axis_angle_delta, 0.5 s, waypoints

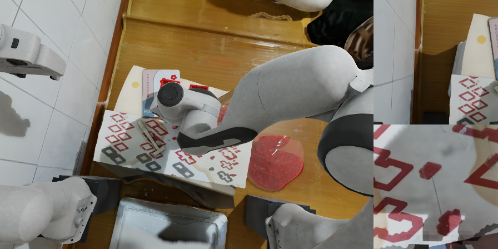R 324 44 26, 2 -4 -100, 30 95 -3, 17. L 331 408 313, 2 -1 -100, 3 -100 1, 78. Camera 114 -10 806, 25 3 -97, 11 -99 0

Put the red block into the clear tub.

right position: 0.4 1.1 -1.3; rotation: 0.85 0.51 0.12 2.7; gripper: 1.9
